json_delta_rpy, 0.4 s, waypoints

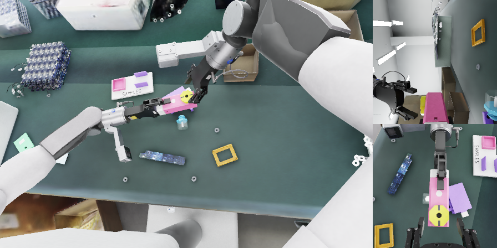R 450 -95 188, -11 54 -84, 98 21 1, 56. L 430 -14 129, 22 -98 1, 1 -1 -100, 40. Camera 152 -204 737, 33 19 -92, 6 -98 -18

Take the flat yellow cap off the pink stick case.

{"right": {"position": {"x": -4.7, "y": 11.5, "z": -20.3}, "rotation": {"roll": -0.2, "pitch": 0.2, "yaw": 0.2}, "grip": 0.80}, "left": {"position": {"x": 0.0, "y": -0.1, "z": 0.2}, "grip": 0.40}}
